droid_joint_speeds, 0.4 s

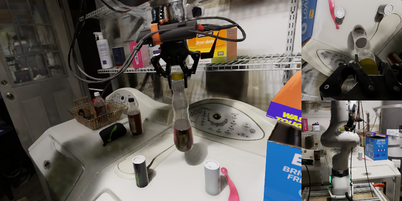R joints -14 1 -2 -110 9 119 -51, 583 -139 295, 17 10 -98, -52 85 0, 43. Camera 202 -486 412, 58 76 -29, 76 -64 -13

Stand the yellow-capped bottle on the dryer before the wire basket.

[0.00, 0.01, 0.00, -0.01, 0.00, 0.01, -0.01, 0.96]
